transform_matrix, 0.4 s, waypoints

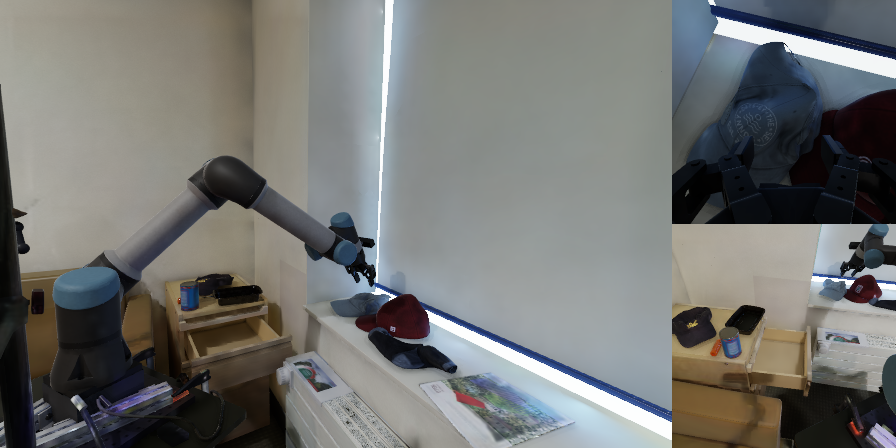R 784 -349 184, 48 -14 -87, -28 -96 0, 60. Camera -388 -806 554, 89 44 -12, 45 -89 2
matrix: 0.832 -0.283 0.477 0.784 -0.245 -0.959 -0.142 -0.349 0.498 0.001 -0.867 0.184; gripper: 0.060

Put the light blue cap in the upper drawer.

matrix: 0.829 -0.293 0.476 0.820 -0.253 -0.956 -0.147 -0.358 0.499 0.002 -0.867 0.114
